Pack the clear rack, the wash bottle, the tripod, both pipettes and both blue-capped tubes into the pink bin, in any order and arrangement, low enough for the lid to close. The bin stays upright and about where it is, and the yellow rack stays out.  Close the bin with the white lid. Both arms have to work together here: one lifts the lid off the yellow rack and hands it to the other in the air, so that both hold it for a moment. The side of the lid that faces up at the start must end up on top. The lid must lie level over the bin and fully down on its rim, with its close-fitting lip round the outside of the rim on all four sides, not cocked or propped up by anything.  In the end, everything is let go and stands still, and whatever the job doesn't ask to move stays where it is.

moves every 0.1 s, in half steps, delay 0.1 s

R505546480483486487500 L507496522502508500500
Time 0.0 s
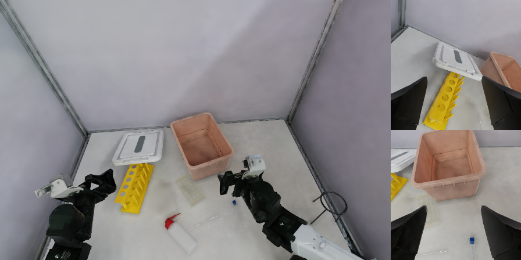C547 R532660350469515594594516529086 L420647339479499598588456518087

R510594461469474476500 L513492545506516500500
R539626448448466461500 L503524590488520499500
R567642442433466452500 L491544621474522498500
R579624451431468448460 L482552639462522496493
R574600458431468450460 L480542643460524494493
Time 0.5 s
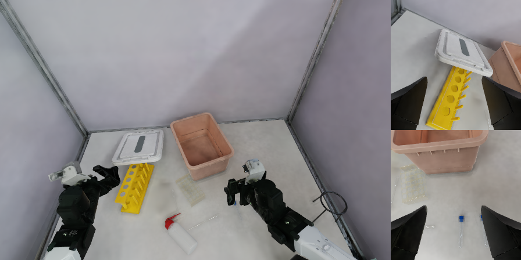C547 R540677345464542584593510535081 L418661352484518597588459522086

R563572474439470455460 L480534637460526494460
R557560489448472461484 L478538634456526495460
R554562493458478468488 L475556630452526495464
R550558497467482476500 L475570624450524495489
R538536502481488485500 L475568620456522495500
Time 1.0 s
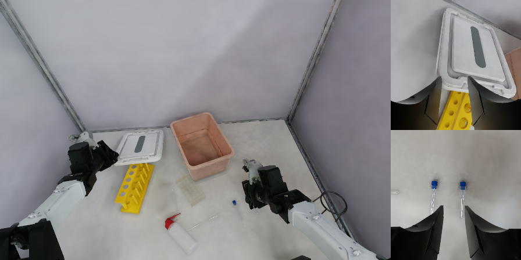C547 R552694342472576558591502541032 L413673378494546589588461526040

R528520506492494492500 L473560618464520496500
R513500509 L474540606478516497500
R505492510 L475526594488512499500
R500490508 L480510565496508500500
R500490508 L483496551502506502500
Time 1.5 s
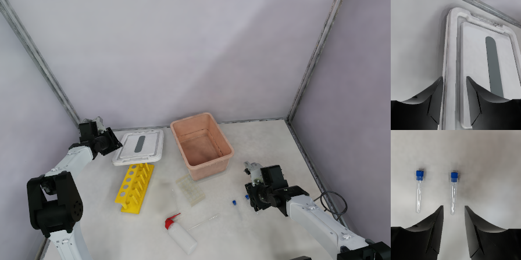C547 R558701341476583550590500544032 L407688404502565576589464528035

R500490508 L488486529504506502500
R500490508 L491480519506506502500
R500490508 L493478510506506502500
R498490508 L493478510506506502500
R498492508 L493478510506504500500
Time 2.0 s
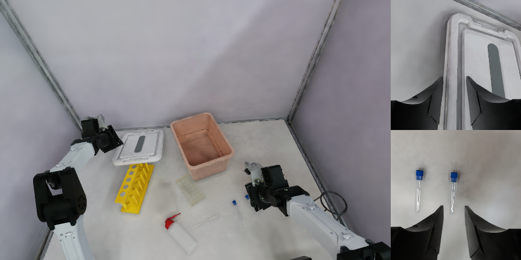C547 R558701341475583549590500545032 L407689407503566575590465527035

R498492506 L493478510506504500500
R498496504 L492480508506504500500
L494488506
hold
hold
